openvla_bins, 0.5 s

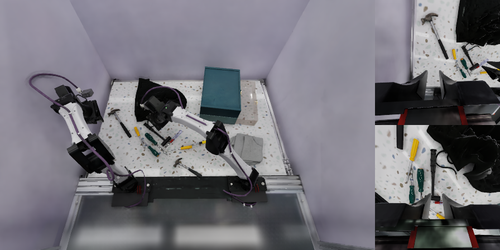R -162 6 987, -42 18 89, 61 -67 42, 33. L -462 -24 893, 2 5 100, 97 -23 -1, 30. Camera 964, 0 -49 -87

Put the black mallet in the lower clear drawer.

119 132 130 127 129 129 93 128 128 128 128 128 128 90
